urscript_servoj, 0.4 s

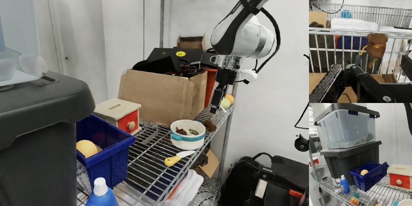R joints -37 45 2 -97 11 145 -52, 579 -377 92, 14 7 -99, -15 99 5, 66. Camera 351 325 377, 57 -74 -35, -79 -61 2
servoj([-0.6420, 0.7831, 0.0400, -1.6889, 0.1919, 2.5386, -0.9143])
rq_move(65)

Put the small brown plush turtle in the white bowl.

servoj([-0.6214, 0.9200, 0.0376, -1.6108, 0.1847, 2.5953, -0.9196])
rq_move(64)
